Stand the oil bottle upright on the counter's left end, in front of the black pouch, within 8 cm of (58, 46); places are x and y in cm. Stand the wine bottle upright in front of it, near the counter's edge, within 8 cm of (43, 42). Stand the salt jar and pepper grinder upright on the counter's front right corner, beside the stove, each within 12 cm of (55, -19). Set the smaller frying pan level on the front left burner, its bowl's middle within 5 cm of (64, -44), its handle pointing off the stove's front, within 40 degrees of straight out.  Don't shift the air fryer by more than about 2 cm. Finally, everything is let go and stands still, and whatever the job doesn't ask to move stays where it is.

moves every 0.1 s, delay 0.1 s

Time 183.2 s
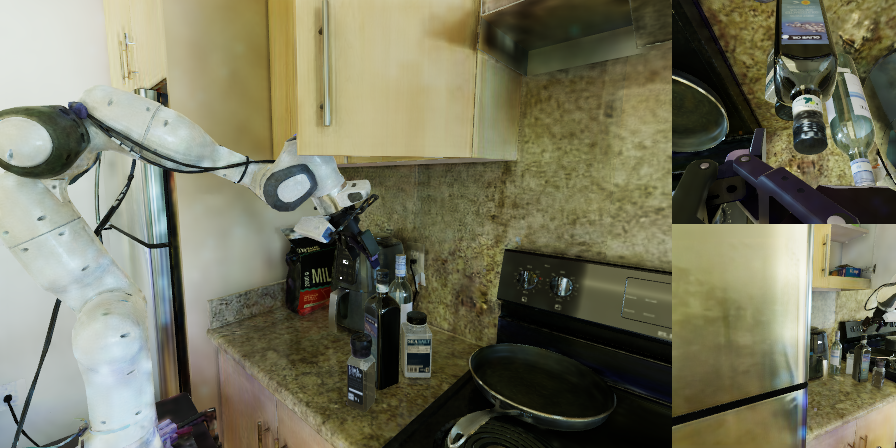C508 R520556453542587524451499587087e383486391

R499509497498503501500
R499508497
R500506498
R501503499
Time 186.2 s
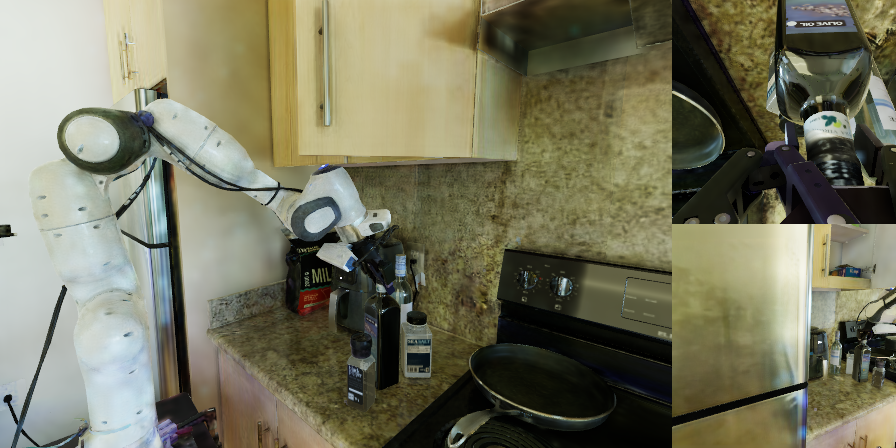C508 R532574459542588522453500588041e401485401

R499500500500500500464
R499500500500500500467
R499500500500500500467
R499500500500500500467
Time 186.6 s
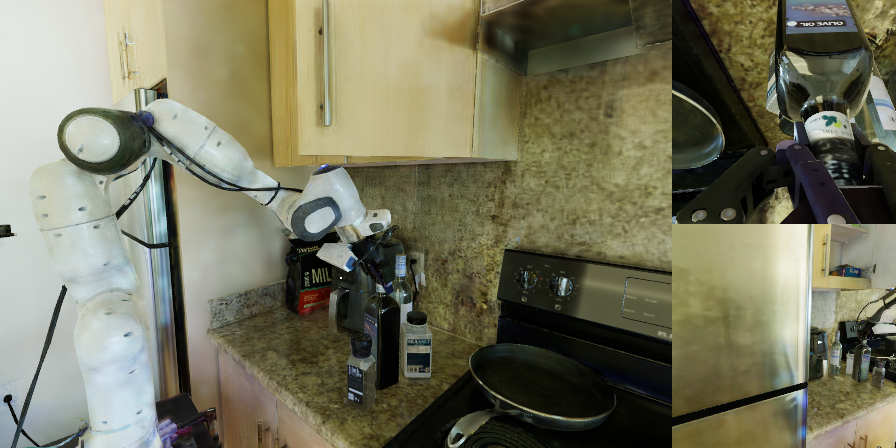C508 R532574459542588522453500588033e401485401

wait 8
R499491500
R499483500
R499475500
R499468500
R500468500
R502469500
R502471500
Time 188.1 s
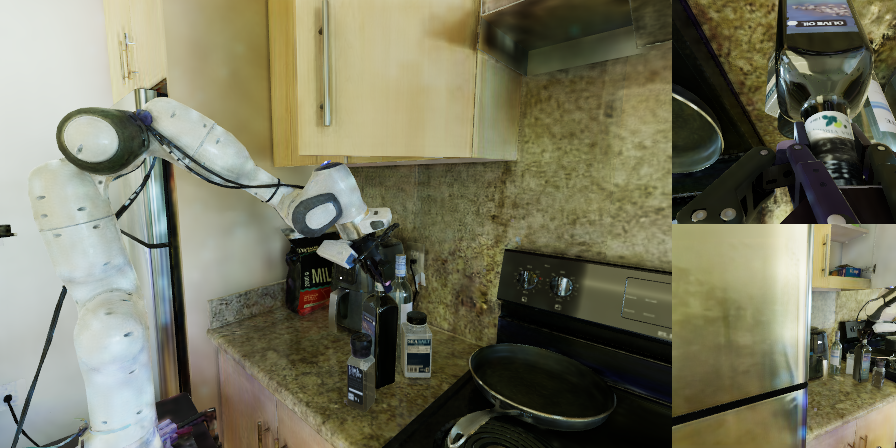C508 R531573458540589522453499588033e400485401

R503474500
R503476500
R503476500
R502478500
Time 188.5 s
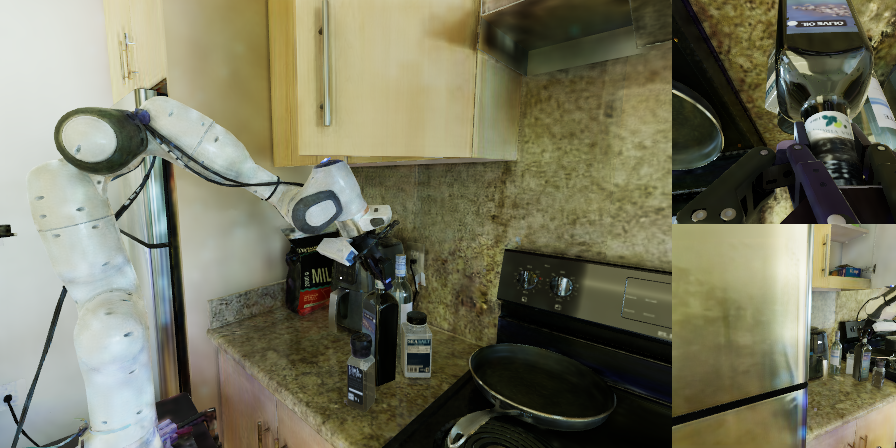C508 R532571459540589522453499588033e400485400

R501484500
R500492499
hold
R501504499
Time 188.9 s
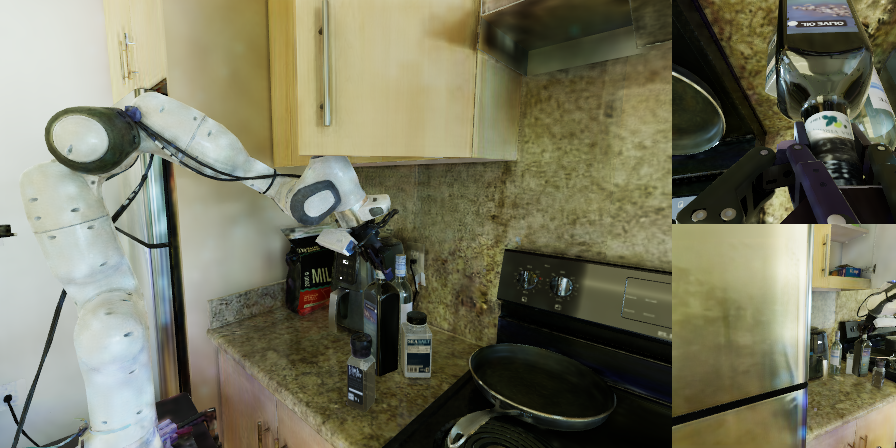C508 R532565459542588523453499588033e398485399

R501505499
R502505499
R502505499
R502504499
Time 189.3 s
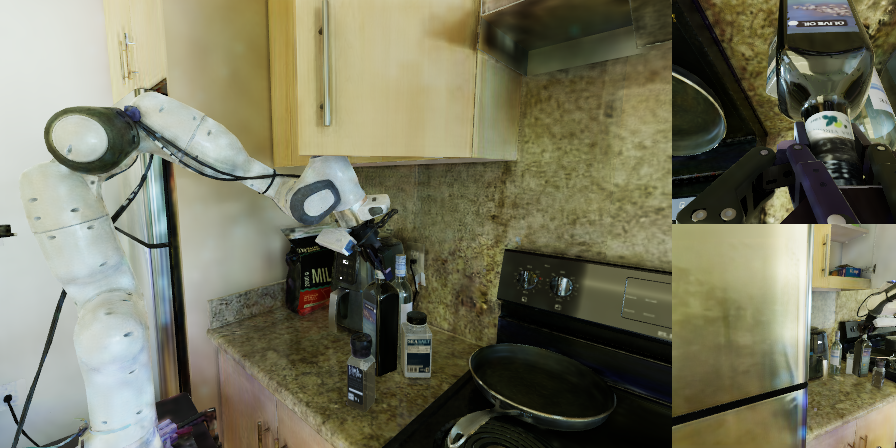C508 R532565459542588522453500588033e397485399

R502503500
hold
hold
hold
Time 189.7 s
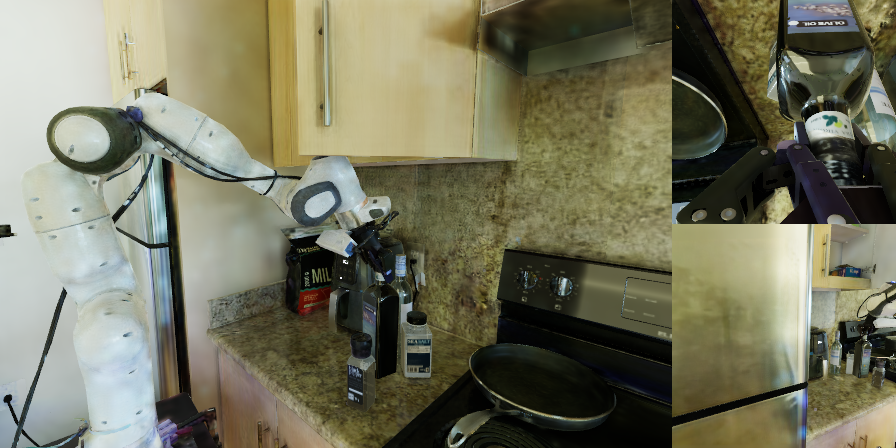C508 R532566458541588522453500588033e398485399

R501498500
hold
hold
hold
hold
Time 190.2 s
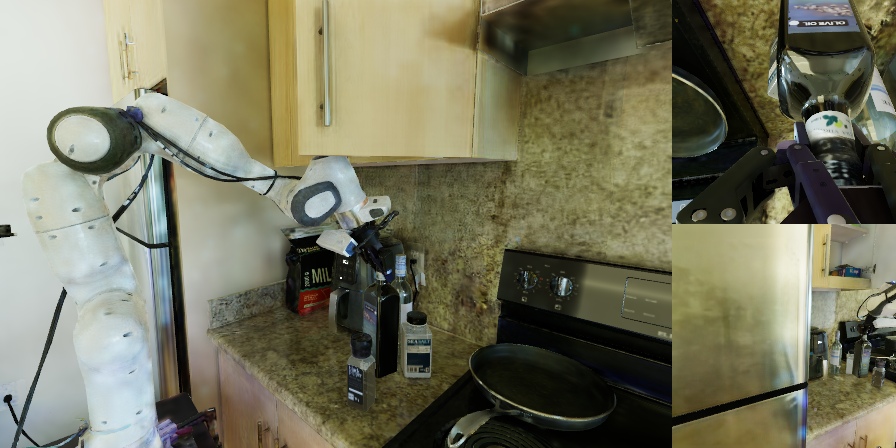C508 R532566459542588522453500588033e398485399

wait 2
R493500507500498500490
R487500515500496500490
R477500525500493500490
R469500533500491500490
R468499532500491500490
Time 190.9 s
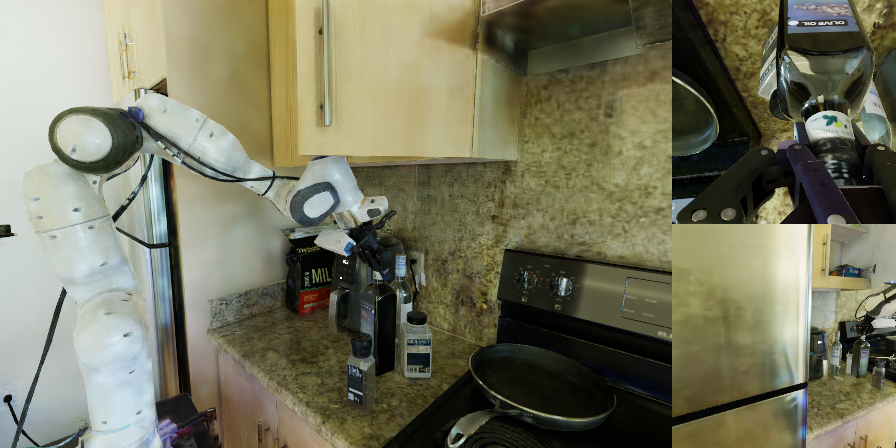C508 R530566463541588523450500587033e397485400

R464497533501490500490
R463497532501489500490
R461497533501489500490
R468497525501491500490
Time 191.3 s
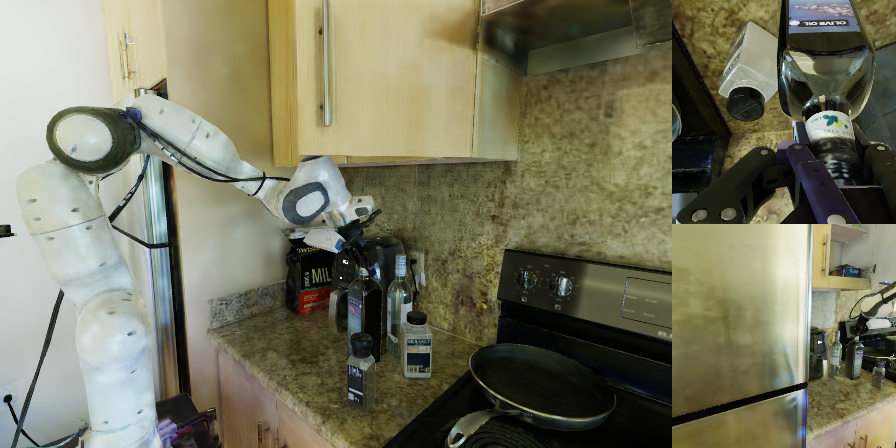C508 R521567473539588526443501582033e395485399

R467497526501490500490
R466497527501489500490
R462497531502488501490
R468497526502490501490
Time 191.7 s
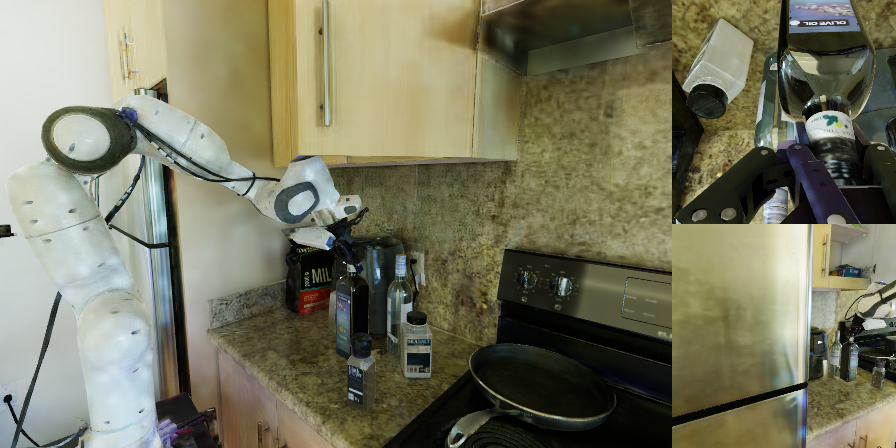C508 R513567481537588529436502577032e393485398

R466497527502490501490
R465497528502489501490
R461497532502488501490
R467497526502490501490
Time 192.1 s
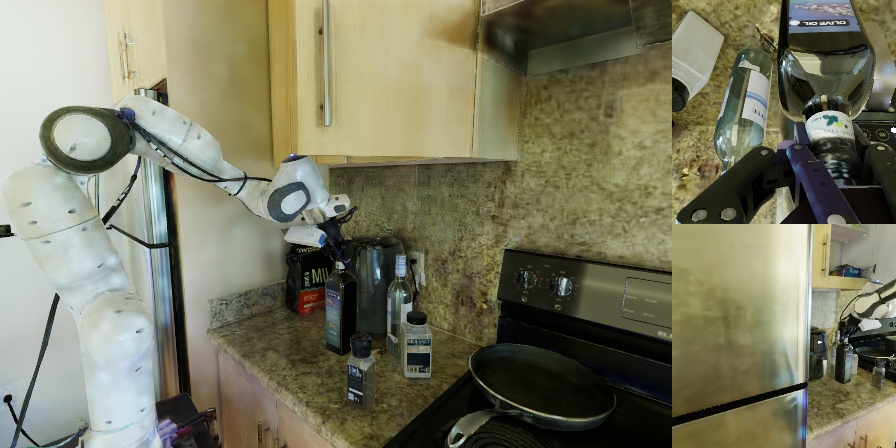C508 R505567490535588531430502571032e391485398

R466497527502490502490
R465497528502489502490
R462497531502488502490
R468497525502490502490
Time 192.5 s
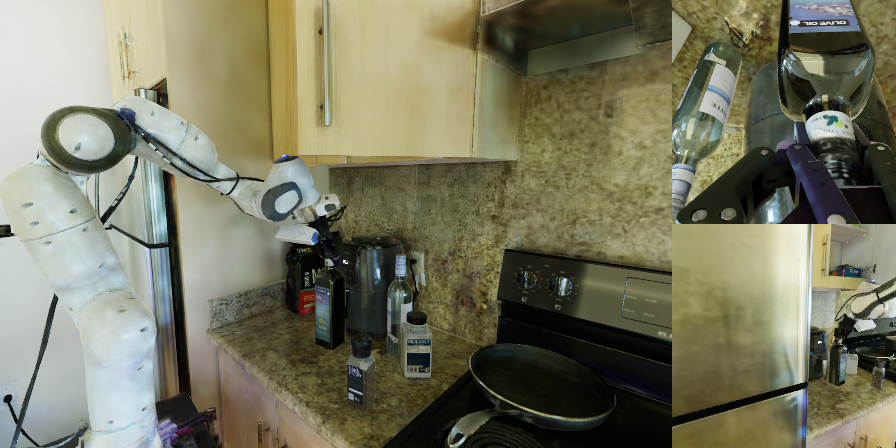C508 R496567498532588534424502565032e390485397

R467497527502490502490
R466497528502489502490
R463497532501488502490
R469497526502490502490
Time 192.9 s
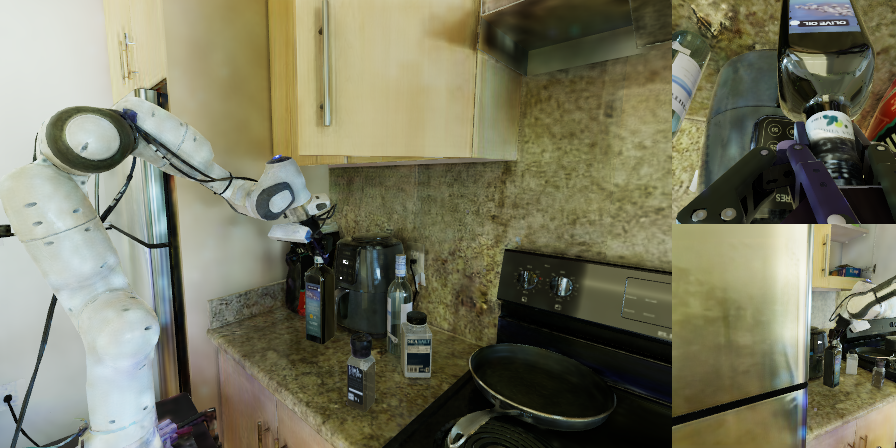C508 R488567507529588537419502558032e390485398

R468497528501490502490
R468497530501489502490
R466497535501488502490
R472496530502490502490
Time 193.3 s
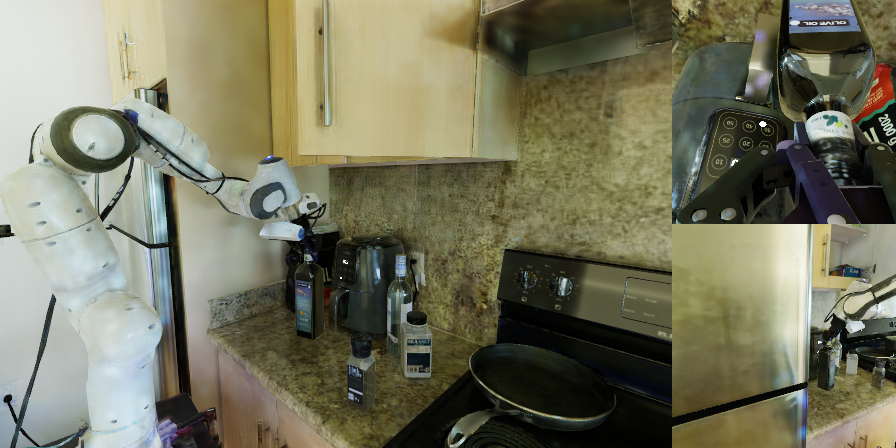C508 R478567514526588539414502551032e390485398

R472496533502490502490
R472497535501489502490
R470497540501488502490
R476497535501490503490
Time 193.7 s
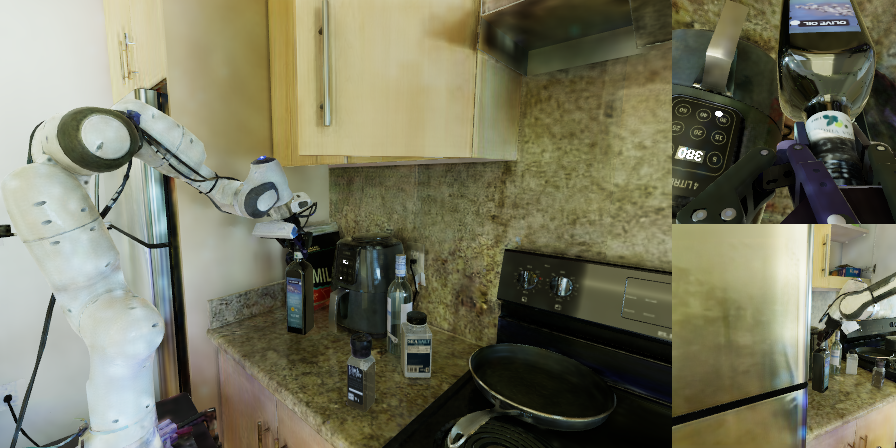C508 R469567522523588541410503543032e390485399

R475498537501490503490
R473498538501490503490
R469498541501489503490
R474497534501490503490
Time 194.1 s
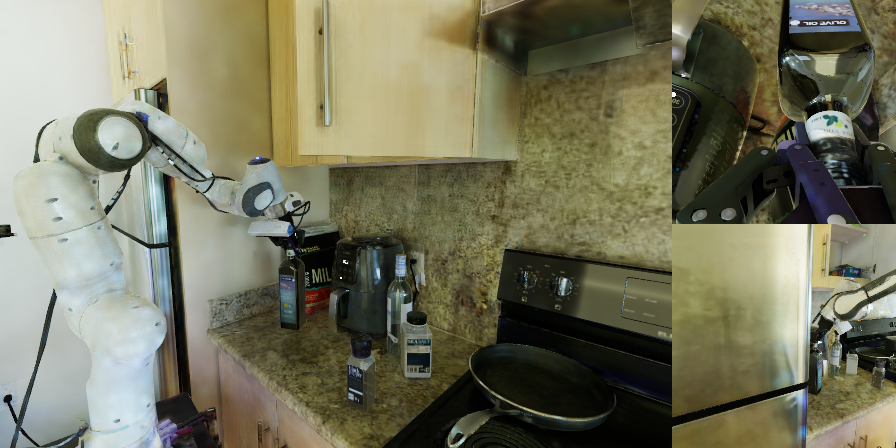C508 R462567531519588543407503536032e392485402

R473497535501490503490
R472497536501489503490
R468498540501489503490
R473498534501490503490
